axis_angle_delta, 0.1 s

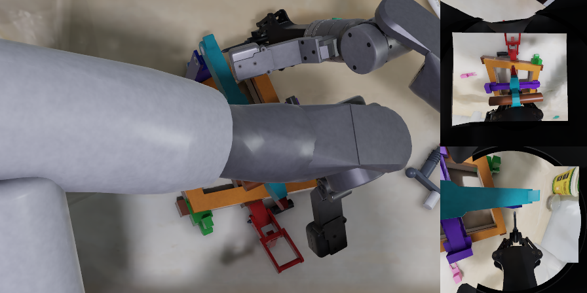R 546 -2 101, 38 37 -85, 79 35 50, 15. L 340 7 148, 15 5 -99, -43 90 -2, 22. Camera 178 198 848, 24 -18 -96, 1 -98 18

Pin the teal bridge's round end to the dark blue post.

right position: 0.0 0.0 0.0; gripper: 0.0
left position: 0.1 0.0 -0.6; rotation: 0.85 -0.26 -0.47 0.9; gripper: 1.0
